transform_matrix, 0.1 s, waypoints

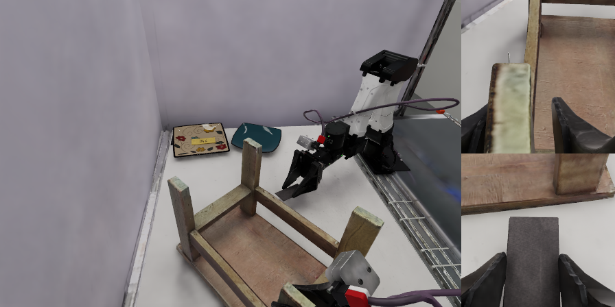R 376 -80 73, 84 52 -16, 52 -85 -1, 37. L 489 291 223, 64 -76 -11, -76 -64 4, 34. Camera 583 472 644, -5 -79 -61, -100 6 0
right matrix: 0.139 0.521 0.842 0.376 0.079 -0.853 0.515 -0.080 0.987 -0.005 -0.159 0.073; gripper: 0.037
left matrix: 0.104 -0.763 0.637 0.489 -0.062 -0.645 -0.762 0.291 0.993 0.040 -0.115 0.223; gripper: 0.034

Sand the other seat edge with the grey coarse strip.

right matrix: 0.132 0.520 0.844 0.376 0.079 -0.854 0.514 -0.080 0.988 -0.001 -0.154 0.073; gripper: 0.000
left matrix: 0.096 -0.769 0.632 0.489 -0.064 -0.639 -0.767 0.292 0.993 0.033 -0.111 0.223
